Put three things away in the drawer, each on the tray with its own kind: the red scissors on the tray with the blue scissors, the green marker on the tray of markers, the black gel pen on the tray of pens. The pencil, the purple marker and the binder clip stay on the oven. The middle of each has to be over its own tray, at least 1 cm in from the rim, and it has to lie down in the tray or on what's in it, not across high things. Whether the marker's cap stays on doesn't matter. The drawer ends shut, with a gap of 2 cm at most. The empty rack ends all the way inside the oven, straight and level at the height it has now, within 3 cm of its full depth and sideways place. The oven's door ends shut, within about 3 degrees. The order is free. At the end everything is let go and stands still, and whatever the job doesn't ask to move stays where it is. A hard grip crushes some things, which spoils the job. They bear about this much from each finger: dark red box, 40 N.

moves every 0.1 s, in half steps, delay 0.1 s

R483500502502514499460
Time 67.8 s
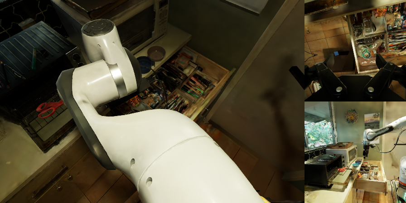C560 R462642339493600504581503559087e520558230

R466502505502528499460
R434502509505554497461
R410502515507572496471
R386502521509594495480
R371502527509606495490
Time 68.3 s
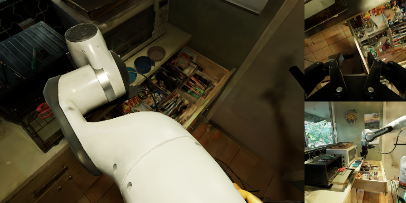C560 R450643338496600508595502531046e515558232

R370504532511612494500
R405502534509586495500
R402502537509588495500
R401502540509594495500
R422498533506576494500
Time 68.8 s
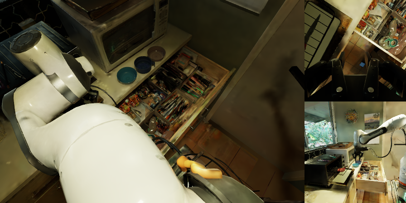C560 R429644340504599515596501471046e504557241

R407500530503584494500
R394504530503588494500
R373508535505596493500
R367518536503578494500
R371528538502558495500
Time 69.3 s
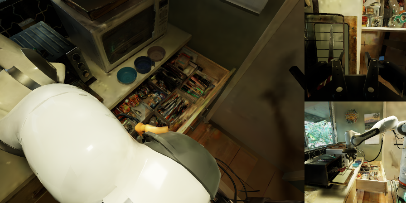C560 R409645343512598515569502428046e492560255

R397528538499536494500
R422524533497522495500
R454512525497514495500
R476500518498510496500
R491492509500506496500
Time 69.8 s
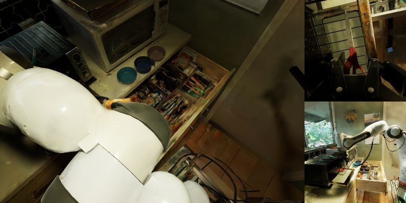C560 R395651347515598512558501419046e481566268

R498490505500504496500
R501490502500504496500
R503492501500504496500
R500496500
hold
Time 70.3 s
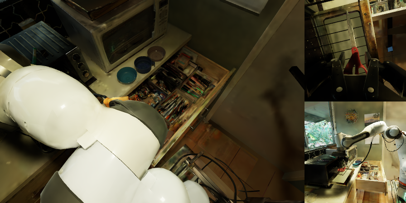C560 R395649347516598512557501418046e480567269

hold
hold
hold
hold
hold
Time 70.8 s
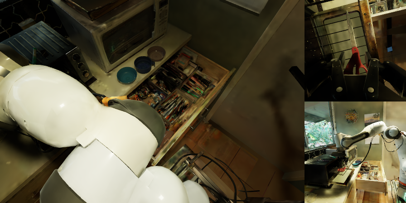C560 R394649348517598511556500417046e480568270

hold
R505518502
R510538501
R513552502
R515560506
R512556509
R512550509
R509534509
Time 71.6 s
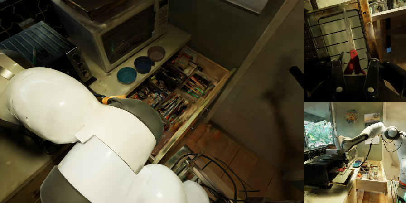C560 R396658348519598510556498417046e479569271

R507520505
R506510506
R505506504
R505506504
R505506504
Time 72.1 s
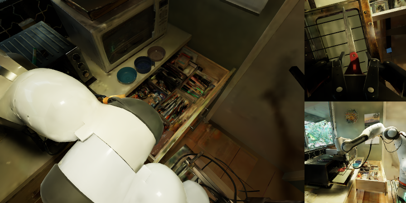C560 R396660348518598510556498417046e479569272

R506506503
R509502500
R508498498
R507494496
R505496497
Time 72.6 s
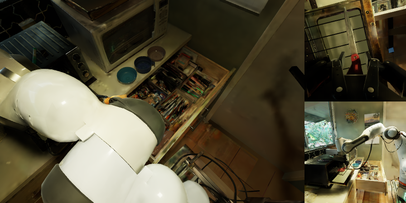C560 R397661349517598512556500417046e479568271

R501496497
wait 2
R496502502
R496502502
R496502502
R496502502
R496502502
R496502502
R496502502
R496502500500502500460
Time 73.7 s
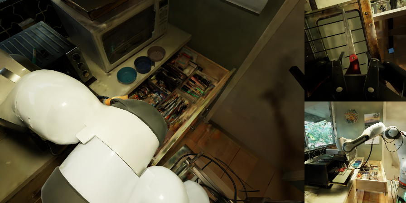C560 R397660348517598512556500417046e480568270

R496502500500502500460
R496502500500502500460
R496502500500500500467
R496502500500500500476
R496502500500500500478
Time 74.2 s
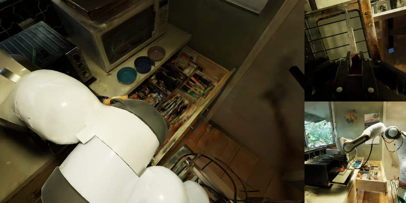C560 R397660348517598512556500417021e480568270

R496502500500500500478
R496502500500500500478
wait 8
R505478497
R510454493
R543430490499490498490
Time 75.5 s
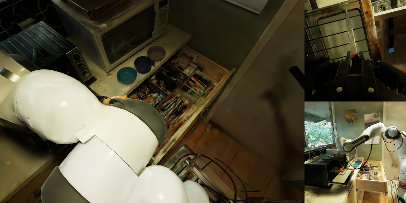C560 R396660348516598512556501417021e481567269

R576410486499480498490
R632424487499460498490
R680446484497444499490
R713474482497434499490
R725494478498430501490
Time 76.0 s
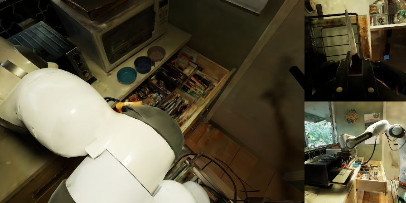C560 R413651352515598515573499432021e489562261

R726508475499428503490
R718516475500426504490
R709528482503426505490
R700540491505426504490
R685558506506428506490
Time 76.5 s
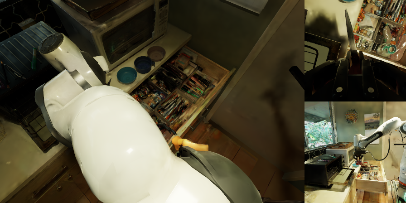C560 R451655355508598519595498469021e504557246

R672572516506432506490
R654586532506436506490
R638596544507438505490
R623606558507442505490
R615614569509444504490
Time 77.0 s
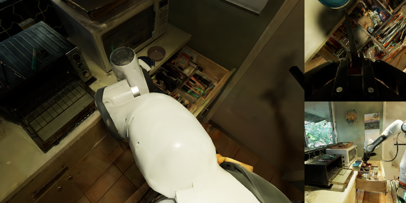C560 R481672364497597523600501506021e510557247

R605616575508448502490
R574586557507460501490
R566576559506464499490
R544548551507470501490
R554554562510468501490
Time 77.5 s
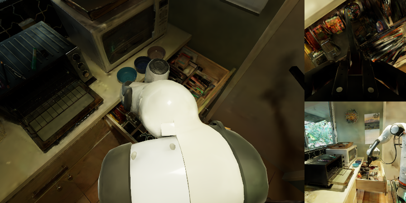C560 R497691373490597524595503530021e505561264

R549542553509472500490
R571562564509466500490
R558546553506474499490
R569566569507468501490
R574584582508462502490
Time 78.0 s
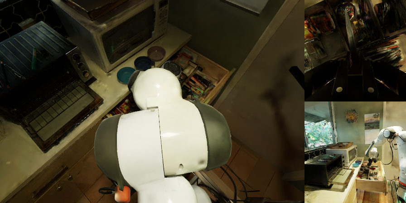C560 R507703382487596525589500545021e500568280

R549596603507462505490
R526604618506466506490
R480590622506474506490
R445574621506482506490
R421556614506488506490
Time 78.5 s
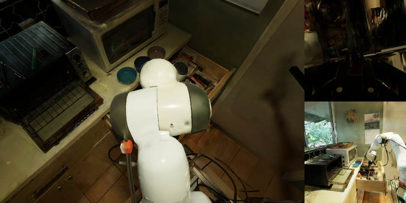C560 R511721398483596523580500560021e500582298

R412542607506494506490
R424534591504498507490
R440534578503500505490
R469536551
R492536532
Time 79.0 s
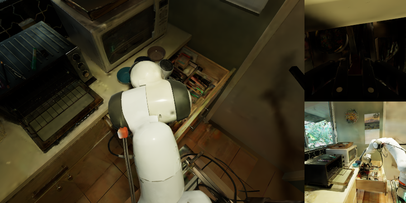C560 R496731412481595525578499563021e495595308

R505534518
R510526510500504504490
R509516509501504506490
R509504509503504505490
R507494510503504505490
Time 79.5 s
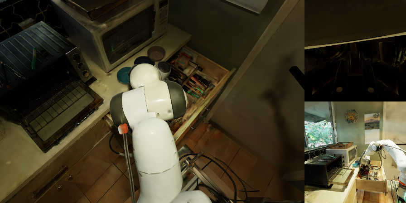C560 R496737413481595523578500563021e494601311

R507490508503504505490
R507490508503504505490
R507490508503504505490
R508490507
R507492505
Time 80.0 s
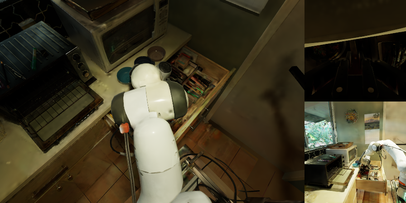C560 R496737414480595524579501562021e495601312

R504492503
R500494500
R497494499
R496494497
R496494497
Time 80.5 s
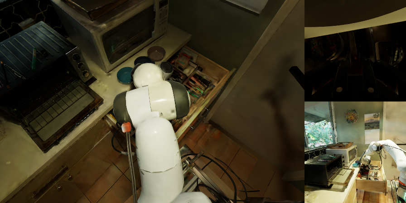C560 R497737415480595525579501561021e496601312

R498494496
R498494496
R498494496
R500496496
R500496496
R500498496
